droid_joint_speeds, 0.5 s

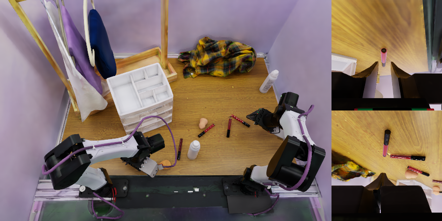R joints -26 78 48 -43 -17 97, 286 -352 96, 38 13 -92, -81 52 -26, 0. L joints -60 81 39 -56 -13 59, 136 211 37, 13 23 -96, -87 50 1, 27. Camera -160 45 958, 50 -1 -87, -1 -100 0

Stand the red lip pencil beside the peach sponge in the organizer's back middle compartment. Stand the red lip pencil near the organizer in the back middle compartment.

[0.00, 0.00, 0.00, 0.00, 0.00, 0.00, 1.00, 0.14, -0.34, 0.17, -0.30, 0.08, -0.49, 0.67]
